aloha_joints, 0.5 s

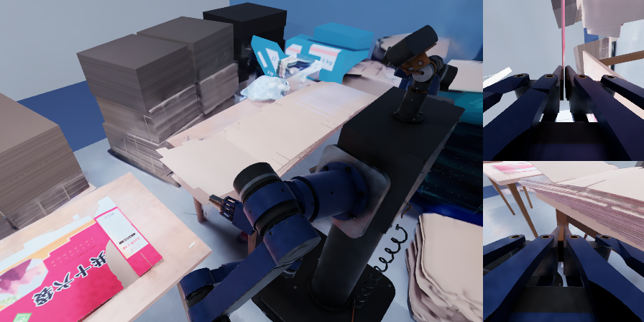R joints -76 32 -132 -66 48 108, 245 -202 39, 61 62 -50, 71 -70 0, 0. L joints 74 75 -91 68 110 -17, 367 277 134, 98 17 5, 1 25 -97, 2. Camera -173 690 887, 53 -55 -65, -71 -70 0
[1.294, 1.315, -1.588, 1.192, 1.926, -0.305, 0.02, -1.323, 0.558, -2.311, -1.149, 0.834, 1.881, 0.00]

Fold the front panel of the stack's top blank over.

[1.290, 1.066, -2.021, 1.347, 1.988, 0.307, 0.00, -1.323, 0.558, -2.311, -1.149, 0.834, 1.881, 0.00]
